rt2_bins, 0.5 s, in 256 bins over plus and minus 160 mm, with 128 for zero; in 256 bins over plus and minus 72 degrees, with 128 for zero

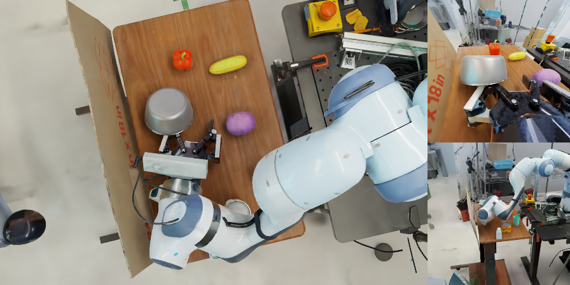R 604 -27 28, -32 -85 -43, -95 29 13, 69. Camera 590 105 1156, -1 -7 -100, -98 18 0

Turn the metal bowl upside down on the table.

0 135 153 120 145 115 122 45
